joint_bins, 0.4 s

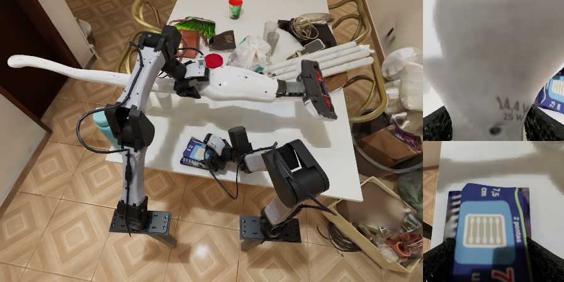R joints 26 93 28 20 -36 -28, 266 8 36, 27 77 -57, 94 -34 -1, 76. L joints -12 128 141 -87 33 79, 436 44 229, 10 -58 -81, -99 5 -16, 68. Camera -138 -39 838, 50 3 -86, 5 -100 -1

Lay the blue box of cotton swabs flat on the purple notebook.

128 128 128 128 128 128 254 128 127 126 129 128 128 74
